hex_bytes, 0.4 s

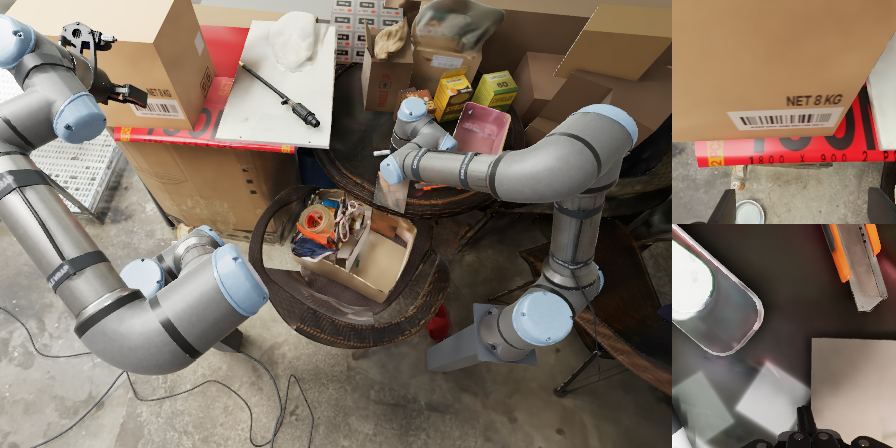R 231 1062 738, 0 100 2, -20 2 -98, 0. L -474 643 630, 3 88 48, 100 2 -9, 88. Camera 1081, 2 90 44, 100 -2 0

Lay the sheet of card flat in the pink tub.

7EF9F55CABDD81F82C8CE800800800800800800000
